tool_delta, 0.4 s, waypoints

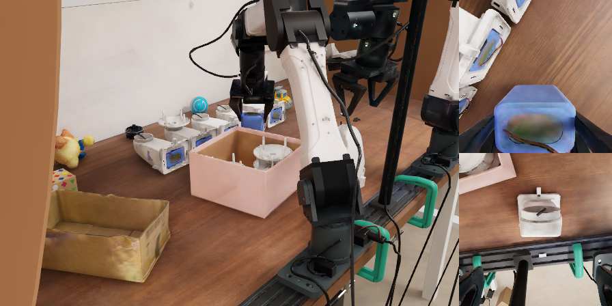R 258 286 893, -9 99 11, 75 0 66, 91. L 54 380 1100, 3 95 31, 99 2 -14, 57. Camera 480, 0 40 92, 100 1 0

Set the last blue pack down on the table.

R503499496500502500501 L498508511497502503459
